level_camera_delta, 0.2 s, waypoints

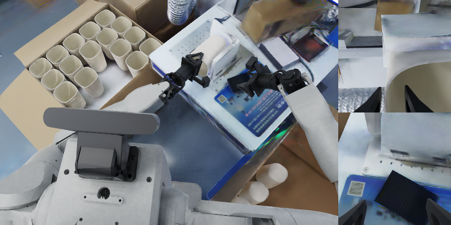R 269 852 484, -52 71 47, 63 -5 77, 72. L 95 829 581, 64 14 76, -9 99 -11, 29. Camera 950, -4 93 38, 100 4 0

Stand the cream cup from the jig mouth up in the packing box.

R496504497498500501518 L504496503500500499471
